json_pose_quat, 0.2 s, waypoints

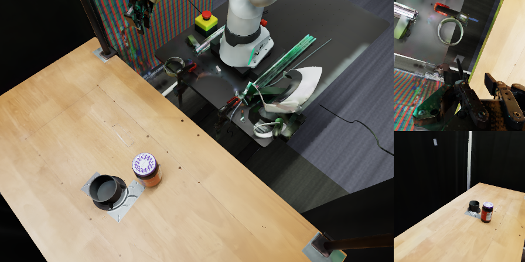R 263 -199 190, 8 1 -100, 92 37 8, 35. Camera 585 424 785, -30 -33 -89, -75 66 1
{"arm": {"position": [0.263, -0.199, 0.190], "rotation": [0.030, 0.559, 0.828, 0.028], "gripper": 0.035}}

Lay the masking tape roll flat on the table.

{"arm": {"position": [0.231, -0.217, 0.155], "rotation": [0.015, 0.653, 0.757, 0.010]}}
